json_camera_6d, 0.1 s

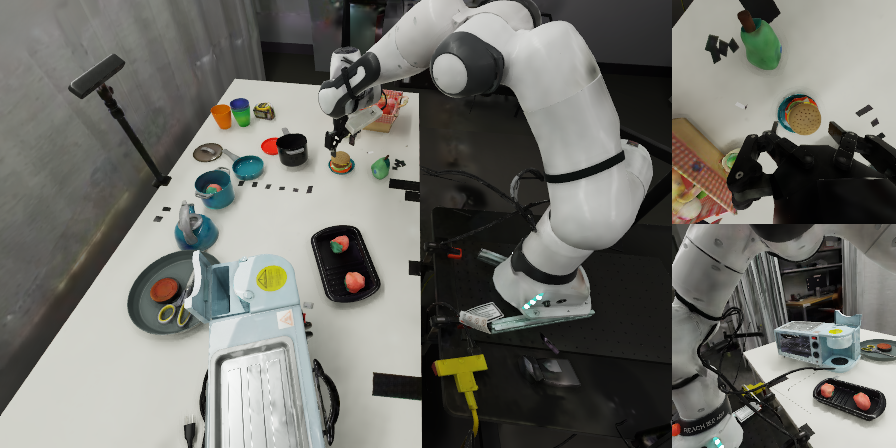R 24 -260 1174, 0 63 78, -71 54 -44, 88. Camera 823, 0 -63 -78
{"arm": {"position": [0.024, -0.260, 1.174], "rotation": [0.701, 0.554, -0.449, -0.713, 0.543, -0.444], "gripper": 0.088}}

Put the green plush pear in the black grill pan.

{"arm": {"position": [0.056, -0.279, 1.129], "rotation": [0.699, 0.554, -0.453, -0.715, 0.544, -0.438], "gripper": 0.088}}
